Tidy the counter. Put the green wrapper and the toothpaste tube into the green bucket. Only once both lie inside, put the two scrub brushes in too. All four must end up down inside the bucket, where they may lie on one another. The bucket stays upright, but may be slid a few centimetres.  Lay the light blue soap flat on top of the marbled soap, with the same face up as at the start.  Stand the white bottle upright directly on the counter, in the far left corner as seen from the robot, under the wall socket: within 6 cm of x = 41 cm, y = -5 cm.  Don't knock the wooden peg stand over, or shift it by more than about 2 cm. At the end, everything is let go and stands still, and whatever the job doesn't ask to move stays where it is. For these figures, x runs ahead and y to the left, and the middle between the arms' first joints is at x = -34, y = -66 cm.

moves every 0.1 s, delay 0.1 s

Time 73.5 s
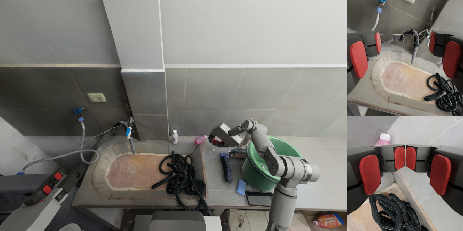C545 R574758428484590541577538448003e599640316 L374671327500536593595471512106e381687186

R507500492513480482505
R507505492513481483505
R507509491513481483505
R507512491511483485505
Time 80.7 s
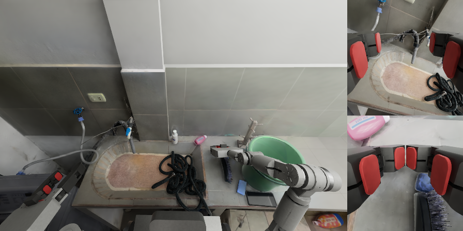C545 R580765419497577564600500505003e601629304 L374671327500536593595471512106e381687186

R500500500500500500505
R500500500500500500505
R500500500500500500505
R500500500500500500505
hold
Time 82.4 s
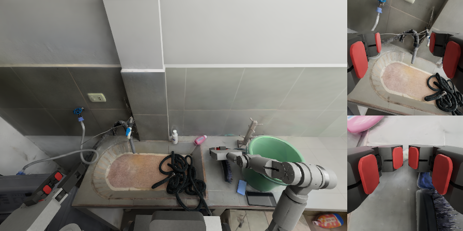C545 R579770418496576564600500505008e600631307 L374671327500536593595471512106e381687186

R500504500500500500505
R500503500500500500505
R500502501500500500505
R500502500
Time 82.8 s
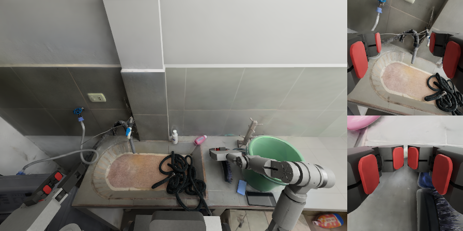C545 R579772418496576564600500505008e600632308 L374671327500536593595471512106e381687186

R500502500
R500502500500500500505
R500502500500500500505
R500500500500500500505
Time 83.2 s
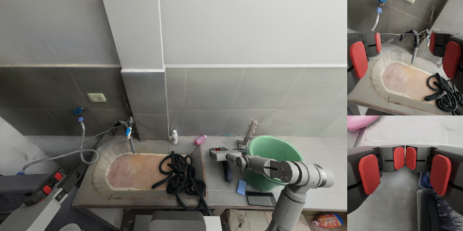C545 R579773418496576564600500505003e600632308 L374671327500536593595471512106e381687186

R500500500500500500505e495499499
R500500500500500500505e495500499
hold
hold
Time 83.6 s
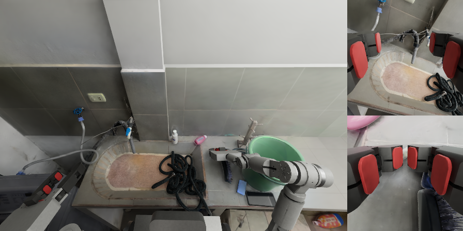C545 R579773418496576564600501505011e599632308 L374671327500536593595471512106e381687186

R501500500500500500505
R501500501501500500505
R500500500500500500505
hold
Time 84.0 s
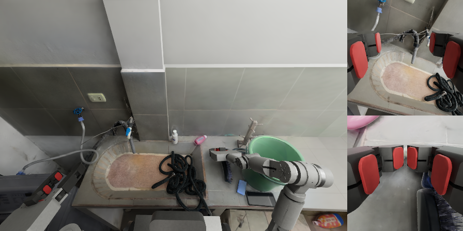C545 R579773418496576565600500505005e599632308 L374671327500536593595471512106e381687186

R501501500500500500505
R501500500501500500505
hold
hold
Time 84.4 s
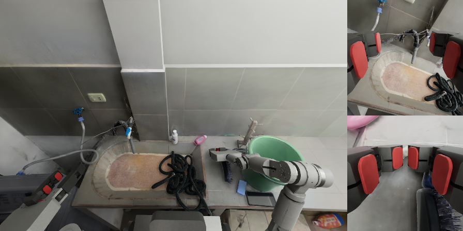C545 R579773418496576565600500506010e599632308 L374671327500536593595471512106e381687186

hold
R500500500500500500505
R500500500500500500505
R500500500500500500505
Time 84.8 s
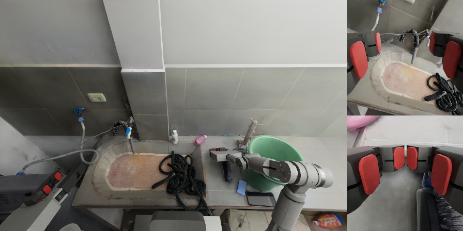C545 R579773418496576565600500506005e599632308 L374671327500536593595471512106e381687186

hold
hold
R500500500500500500505
R500500500500500500505
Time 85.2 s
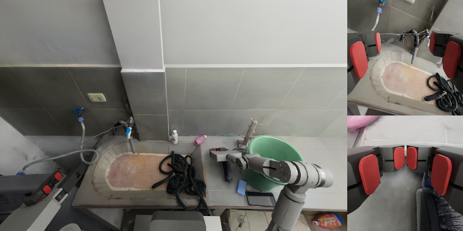C545 R580773418496576565600500505004e599632308 L374671327500536593595471512106e381687186

R500500500500500500505
R500500500500500500505
R500500500500500500505
R500500500500500500505
R500500500500500500505
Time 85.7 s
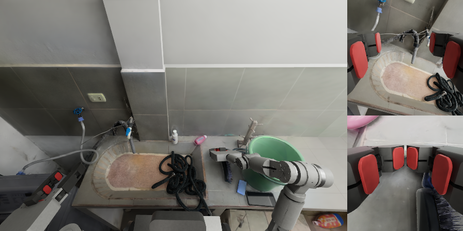C545 R580773418496576565600500505004e599632308 L374671327500536593595471512106e381687186

hold
hold
R499500500500500500505
R500500500500500500505
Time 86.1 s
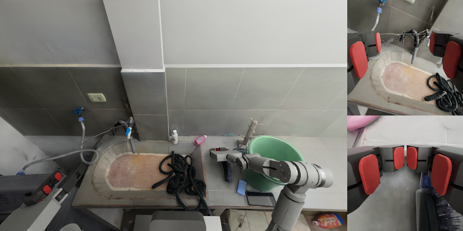C545 R580773418496576565600500505004e599632308 L374671327500536593595471512106e381687186

R500500500500500500505
R500500500500500500505
R500500500500500500505
hold
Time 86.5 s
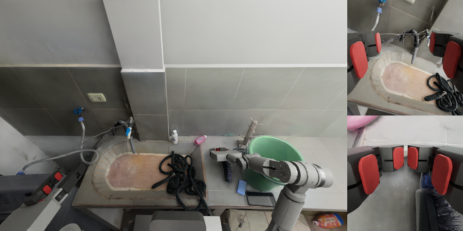C545 R580773418496576565600500505005e599632308 L374671327500536593595471512106e381687186

R500500500500500500505
R500500500500500500505
R500500500500500500505
R500500500500500500505
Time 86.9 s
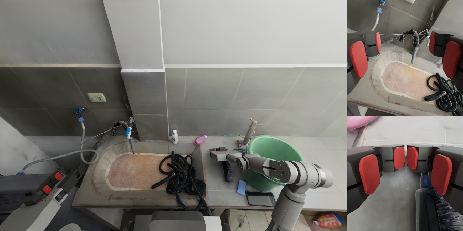C545 R580773418496576565600500505004e599632308 L374671327500536593595471512106e381687186

R500500500500500500505
R500500500500500500505
R500500500500500500505
R500500500500500500505
R500500500500500500505
R500500500500500500505
R500500500500500500505
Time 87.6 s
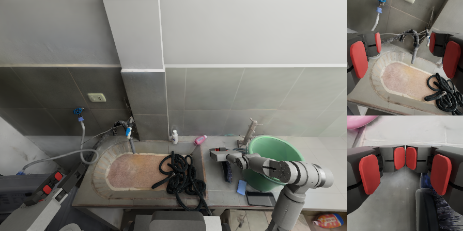C545 R580773418496576565600500505004e599632308 L374671327500536593595471512106e381687186

hold
hold
R500500500500500500505
R500500500500500500505
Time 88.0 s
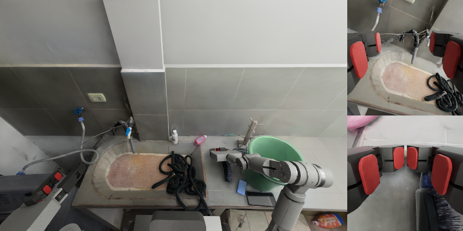C545 R580773418496576565600500505007e599632308 L374671327500536593595471512106e381687186

hold
R500500500500500500505
R500500500500500500505
hold
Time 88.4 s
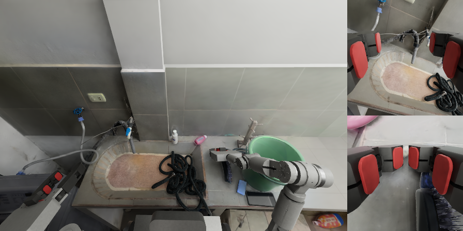C545 R580773418496576565600500505011e599632308 L374671327500536593595471512106e381687186

R500500500500500500505
R500500500500500500505
R500500500500500500505
R500500500500500500505
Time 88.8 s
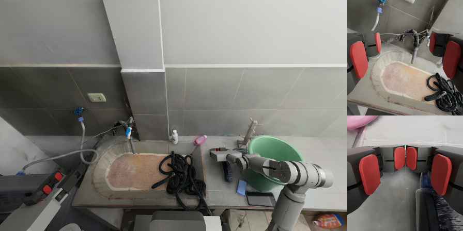C545 R580773418496576565600500505004e599632308 L374671327500536593595471512106e381687186

R500500500500500500505
hold
R500500500500500500505
R500500500500500500505
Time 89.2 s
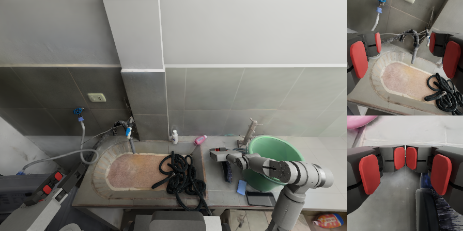C545 R580773418496576565600500505003e599632308 L374671327500536593595471512106e381687186

R500500500500500500505
R500500500500500500505
R500500500500500500505
R500500500500500500505
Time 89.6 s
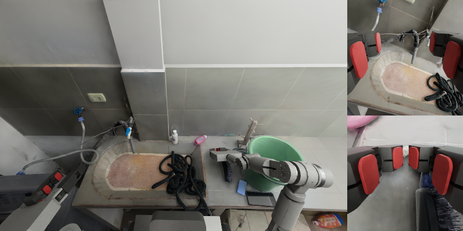C545 R580773418496576565600500505007e599632308 L374671327500536593595471512106e381687186

R500500500500500500505
hold
R500500500500500500505
R500500500500500500505
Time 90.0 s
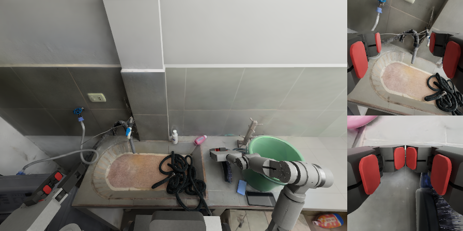C545 R580773418496576565600500505003e599632308 L374671327500536593595471512106e381687186

R499500502500500500505
R499500504500499500505
R499500505500499499505
R499501505500499500505
